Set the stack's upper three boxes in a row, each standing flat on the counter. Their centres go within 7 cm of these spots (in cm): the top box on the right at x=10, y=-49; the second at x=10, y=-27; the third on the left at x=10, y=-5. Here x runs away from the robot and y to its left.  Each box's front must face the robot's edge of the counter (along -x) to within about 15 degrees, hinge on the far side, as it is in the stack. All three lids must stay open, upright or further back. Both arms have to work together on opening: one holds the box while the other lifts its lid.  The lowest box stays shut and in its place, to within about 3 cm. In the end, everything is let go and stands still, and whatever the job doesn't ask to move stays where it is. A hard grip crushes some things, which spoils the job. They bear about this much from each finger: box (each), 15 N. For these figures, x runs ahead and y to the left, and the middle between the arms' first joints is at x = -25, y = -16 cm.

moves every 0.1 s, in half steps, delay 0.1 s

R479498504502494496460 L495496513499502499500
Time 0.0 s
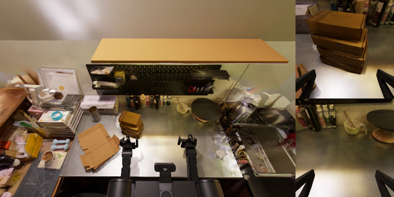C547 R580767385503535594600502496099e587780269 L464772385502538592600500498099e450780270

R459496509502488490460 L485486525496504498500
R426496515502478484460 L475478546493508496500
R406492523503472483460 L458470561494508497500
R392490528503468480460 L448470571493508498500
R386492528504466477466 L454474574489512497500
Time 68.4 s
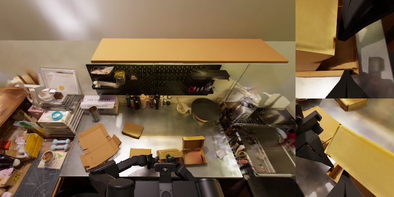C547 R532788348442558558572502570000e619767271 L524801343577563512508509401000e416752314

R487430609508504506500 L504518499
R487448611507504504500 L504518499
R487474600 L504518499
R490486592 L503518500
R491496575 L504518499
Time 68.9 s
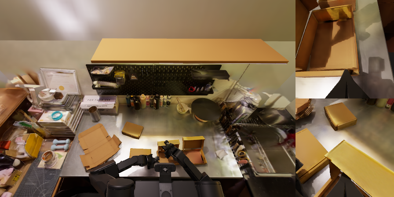C547 R530778369442555560571499570000e615768288 L524801343577563512508509401000e416752314

R492496565 L504518499
R495494532 L504516499
R496490507 L504514499
R504484472 L503500500
R513478447 L504488499
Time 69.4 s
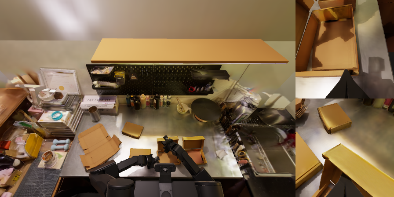C547 R530779376443555560573500569000e613768292 L524801343576563512508509401000e416752314

R518478420e519506424 L501466499
R525478413e525500416 L503444497
R516478447 L504448502504504496500
R503478480 L503468506506502497500
R503478506 L504488502
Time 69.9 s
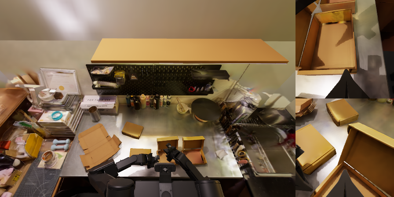C547 R533779361441556559572502570000e617768280 L523796343575565511508508401000e415750314

R503478509 L504490499
R503478509 L504490499
R501480507 L504492499
R500484506 L503492500
R498490504 L503494500
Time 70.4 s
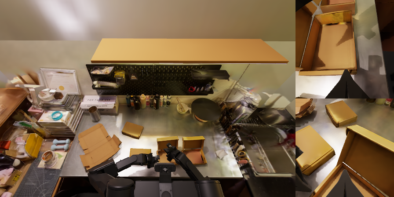C547 R533777361442555560572501569000e617768280 L524795343575565511508508401000e415750314

R498492504 L503496500
R499496501
hold
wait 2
R501502477 L482496498499502501500
R503506456500498500500 L465492497
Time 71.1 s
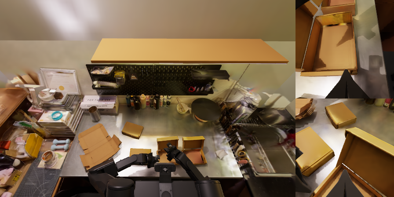C547 R534775362442554562573500569000e617768278 L524794342576565510507508401000e412748314

R500516418496494501500 L434488499500502508500
R505528394494494497500 L419482499498504510500
R474534390494492497500 L409476508501504510500
R438534393494488500500 L402478518500504511500
R396530425496488504500 L404484535498504513500
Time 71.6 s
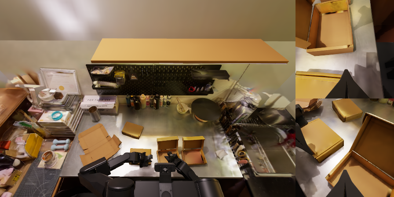C547 R531780343442555560570497571000e616769267 L504791342571571505501505400000e403737313

R373526452494490508500 L408490554500502511500
R362528473493490507500 L417500578500500511500
R372544483492492500500 L414512589498498516500
R373544488492492500500 L419512598498498516500
R369542483492490500500 L421512594497498514500
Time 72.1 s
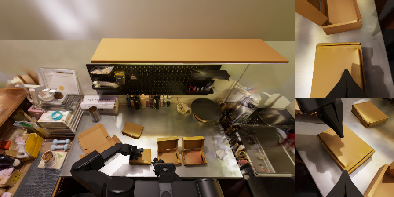C547 R505783337437553557566499575000e597777266 L487788354565576500494504400000e397726315

R369544483493490498500e389524511 L422514592495496513500
R369544483494490500500e391516512 L425516590495498513500
R380550484492492500500 L441526580497500511500
R396556483494492497500 L454534571497498511500
R422556491496492496500 L469544546495498510500
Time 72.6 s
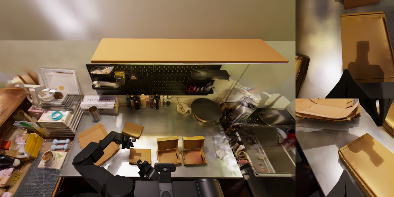C547 R475790336433552553562500578000e573782270 L468790374556583496491502400000e400720323

R438554487493492496500e466500531 L482546531496500507500
R459542492494494497500e483500532 L495538515
R466532488496494498500 L500528511
R476524487 L501518507
R479518484496496498500 L503516503
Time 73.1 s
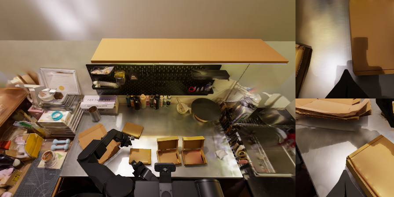C547 R468796337433554551561500579000e568782275 L465796378554584495491500400000e403721327

R483512485e497500514 L504512502
R485512487e498500516 L507512499
R488512487496494498500 L506512500
R495520486494496497500 L506510500
R496516490 L506512500
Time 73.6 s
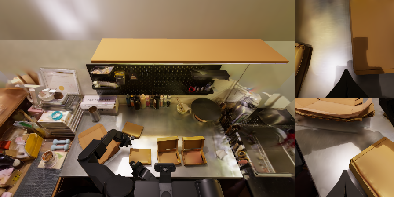C547 R466796336432553551560500580000e567782277 L465796378554584495491500400000e404722327

R497510491 L506510500
R497504494 L506508497
L500506497
hold
hold
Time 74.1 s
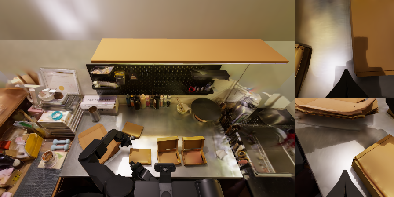C547 R465797335432555549559501581000e567782277 L466797379554584495491500400000e405722328

hold
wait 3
R504518502 L500520497500500503500
R507534502501502501500 L497538494
R508552506 L500542489
R511564506 L500538486
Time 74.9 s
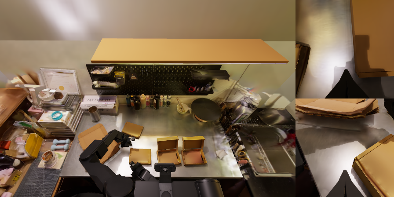C547 R464801335431552550559501580000e567782278 L466802378553585495491500400000e405724328

R515552516e515498525 L499522490
R516534529e514496536 L500512489
R513510534504498496500 L502506484
R508504526 L502502482
R508502520 L502498482
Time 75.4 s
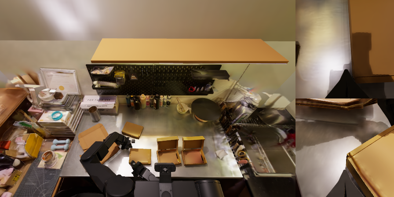C547 R465806340432554549559501581000e568781282 L466806376552585495491499400000e406726328

R511502520 L505494485
R511500514 L499494490
R511502512e508498512 L493494493
R511504509e508498509 L490494495
R511504509 L490494495
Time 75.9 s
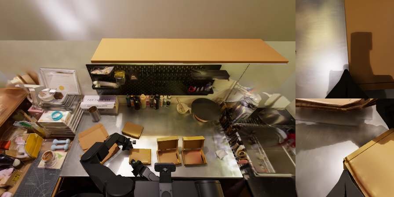C547 R465806341431554549559502581000e568781284 L468806375552585495491500400000e406726327

R511504509 L492494494
R511504509 L495496494
R510504507 L499498496
R510504507 L499500496
R508504506 L499500496
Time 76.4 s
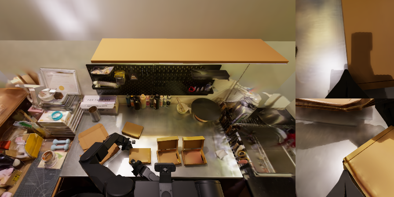C547 R465806341431554549559502581000e569781285 L467805375553585496491500400000e405726326

R507502504 L499502496
R506502503 L500502494
R506502503 L502504496
R504502504 L500502497
R504502504 L500504497
R506502503 L500504497
R504502504 L500504497
R505500506 L502506493
R505500509 L503508492
R504492507 L505508490
R503484506 L503508489
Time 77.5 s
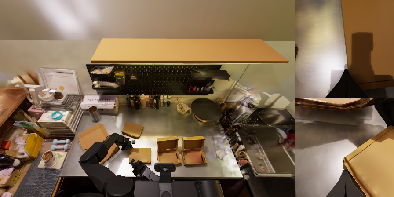C547 R466806342431554549558501581000e569781285 L467806375553585496492501400000e405726326

R501472504 L503508489
R498462504 L503508489
R498444507e504496519 L505508490
R493428510505502506500e501496524 L505506490
R487412515508500509500 L503506492
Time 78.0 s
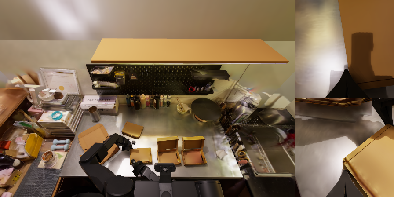C547 R468804340435559547559500581000e570781287 L467806374553585496492500400000e405727326

R484408518507500510500 L505506490
R484410521507502510500 L505506490
R482412525505502511500 L506506489
R484416529504502510500e483492538 L505506487
R483414535504502510500e483490543 L506506486
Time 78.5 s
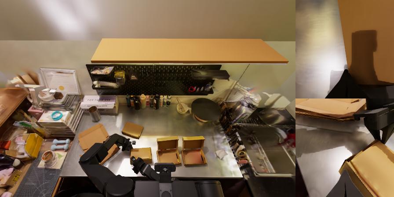C547 R468792343434559547559501581000e570780292 L467807374553585497492501400000e405727325

R483418538508500509500 L505506485
R483424538505502509500 L505506482
R489440529501502507500 L505506485
R491446522501502507500 L503506486
R487448507e484490526 L500502494
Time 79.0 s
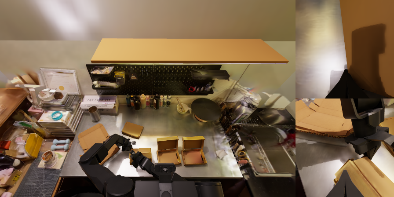C547 R467779350433556549559499581000e568778299 L467807374552585497492501400000e405726326

R482440498500502506500e478490526 L494498505
R480460472503498506500 L476474530
R481484444501496507500 L460450557
R490520416497494506500 L442434543508494503500
R499540402497494506500 L435432509510492499500
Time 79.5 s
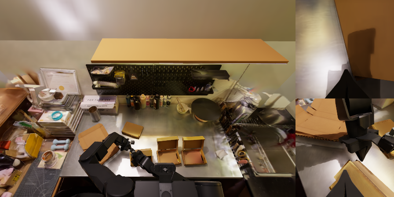C547 R467776348435555552561498579000e568777301 L464803373553584490488496401000e403724325

R518562426 L447456440509494489500
R521570450 L475476406509496480500
R516554476e533502483 L508494386507502472500
R508552482494496500500e522500491 L517498401509502472500
R499534487 L520494440509498475500
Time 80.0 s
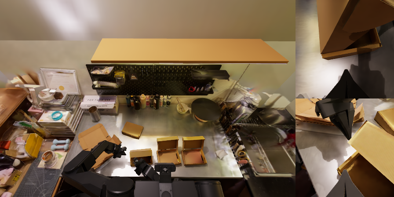C547 R473790339433554552561499579000e577780291 L456798352568574498494503400000e390718307

R496522490 L519494465511498479500
R493508493 L514494498510498485500
R493506493 L510492505507500490500
R493504493 L502492517507498496500
R492500494 L501492518506498497500
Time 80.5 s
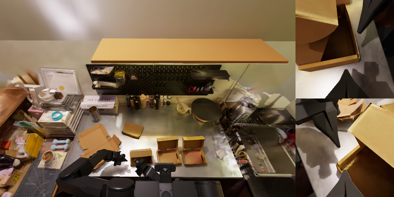C547 R473793339433555550560499580000e578780291 L459798345576565500495506400000e387718301

R492500494 L498492518506498500500
R492498494 L497492520506498500500
R492500494 L498492521506498500500
R493498496 L498492521506498500500
R493498496 L498494518
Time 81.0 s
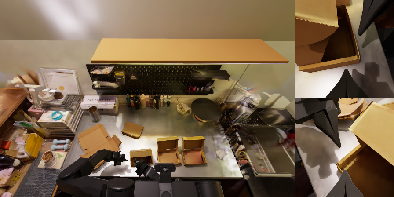C547 R473793339433555550559500580000e578780291 L459798345576564500495506400000e387718301

R493496496 L498496513
R496498496 L498496510
R496498496 L500496508
R496498498 L500498506
R496496498
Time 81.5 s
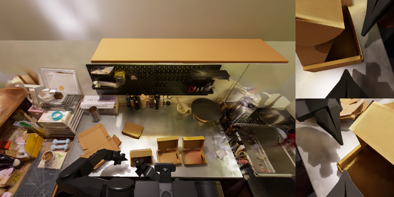C547 R473793338433555550559500580000e579780291 L459797347576565501495508400000e387719300

R496496498
R497496500
R497498500
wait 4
R519498491 L532508484500482500500
R537496481 L565514467501466499500
R534498484 L570518437495486494500
R527502494 L546522446492502494500
R513498505 L522520491
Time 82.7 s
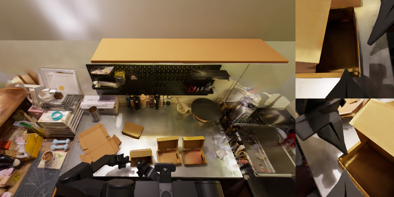C547 R476793337433555549559501580000e581780289 L467801344574565514511509401000e387722297

R508494509 L517528495
R507492516 L510528493
R506490521 L502526490
R506484536 L499526487
R504478543 L499524487494500503500
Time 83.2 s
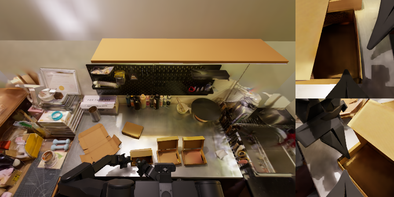C547 R476792339432555549559502581000e581779292 L470801345576563515510511401000e388724298

R500466555 L499524487494500503500
R495458562 L498522489494500503500
R490444580 L499522487494498503500
R493440592 L498522489494498503500
R493448603 L499522487494500503500
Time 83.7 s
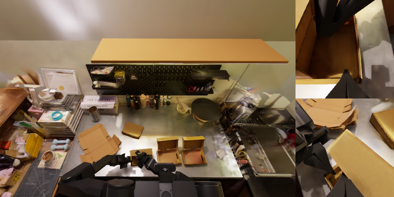C547 R475782354432555548558502581000e578776303 L470801345576563515510511401000e388724298

R492462606 L499522487494500503500
R494486596 L499522487494500503500
R496496589 L499522487494498503500
R498506571 L498520489494498503500
R500506561 L499520487494500503500
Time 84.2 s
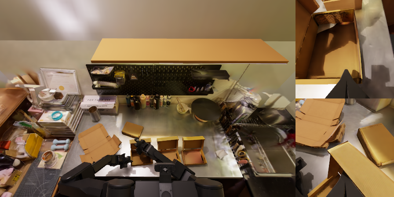C547 R472777374432554549559501581000e574770317 L470801345576563515510511401000e388724298

R502504528 L499520487494500503500
R505498506 L499518487494500503500
R515492469 L499504487494500503500
R524486444 L499492487494500503500
R529484417 L493470487
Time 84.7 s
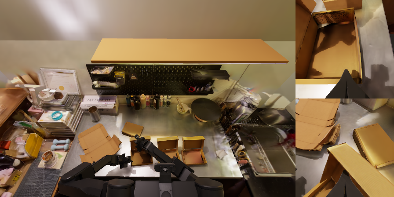C547 R473776374432555549560502580000e574769318 L470801345575564515511510401000e388723298

R537494408 L491452487
R525498439 L490460493
R511494471 L499478499
R509496495 L506494492
R510494499 L505496490
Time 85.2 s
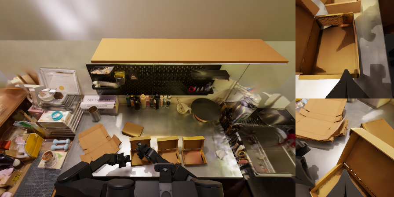C547 R476776363432555549560503580000e578773310 L468796344575565514510509401000e386719297

R509496497 L505496490
R509498497 L503498492
R506500500 L502498493
L500500494
L499500496
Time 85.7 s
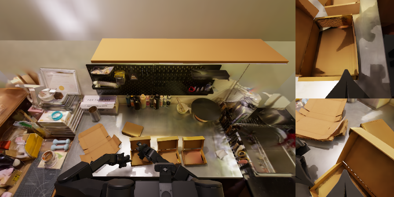C547 R477776362432555549559501581000e579773310 L469795344575564514510509401000e386719296

hold
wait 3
R512494489499500501540 L496484496500498500540
R526488478499500501540 L493468493500498500540
R545478460500500503540 L488446484501502501540
R554476447499502501540 L488430484503502500540
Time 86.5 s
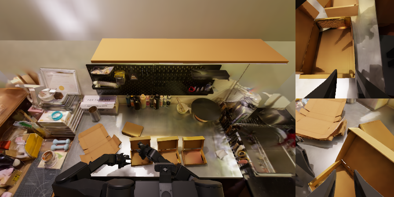C547 R482773360432554550559500581041e583773308 L467790341575565513511507401042e384714294

R557474441497502503540 L482424481504502499540
R550468445498500504540 L479428484504502499540
R541474456498500504528 L481444485503500500526
R535480467500500503514 L486454491503500500513
R523488478 L492468494
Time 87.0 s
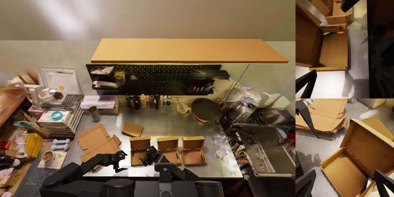C547 R493767348432554549559500581098e592774302 L461776336575565513511507401098e380702288

R519492485 L494478500
R510498493 L499486501
R509502497 L501490504
R507504499 L501492504
R506504500 L503494506
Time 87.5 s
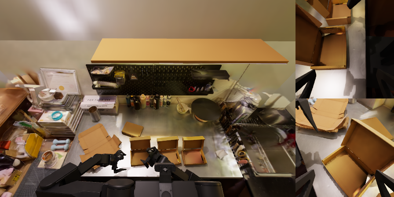C547 R495765347432554550558499581098e595774300 L460774335575565513511508401098e380698287

R504504499 L503494506
R506506500 L501494507
R503504500 L501494507
L501496504
hold
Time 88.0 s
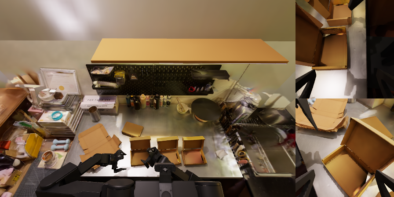C547 R496766347432554550559500581098e595774299 L461773336575565514511509401098e380698287

hold
hold
hold
hold
hold
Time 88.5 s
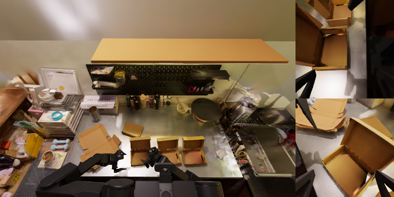C547 R496766347432554550559500580098e595774299 L461773336575565514511509401098e380698287

hold
hold
hold
hold
hold
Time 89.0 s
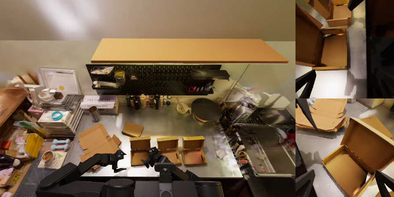C547 R496766347432554550559500580098e595774299 L461773336575565514511509401098e380698287

hold
hold
hold
hold
hold
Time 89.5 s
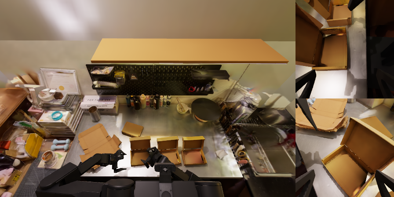C547 R496766347432554550559500580098e595774299 L461773336575565514511509401098e380698287

done
